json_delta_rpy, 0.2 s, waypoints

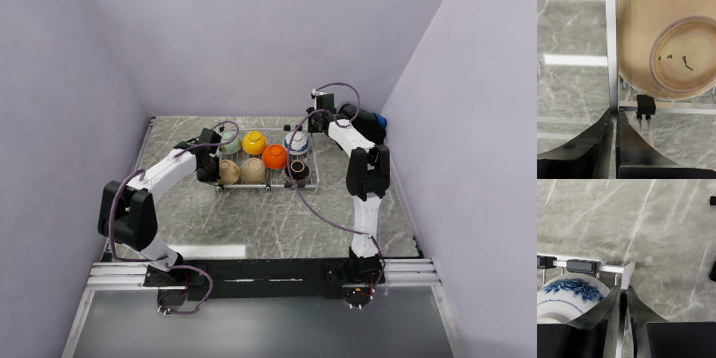R 587 -201 103, 74 12 -66, 12 -99 -4, 9. L 322 202 93, 35 4 -94, 2 -100 -3, 7. Camera -123 9 855, 51 -2 -86, -2 -100 2

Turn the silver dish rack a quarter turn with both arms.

{"right": {"position": {"x": 4.2, "y": 1.8, "z": -13.1}, "rotation": {"roll": 3.4, "pitch": 0.3, "yaw": -1.1}, "grip": 0.00}, "left": {"position": {"x": 16.4, "y": 6.0, "z": -2.3}, "rotation": {"roll": 2.0, "pitch": -3.7, "yaw": 1.4}, "grip": 0.00}}
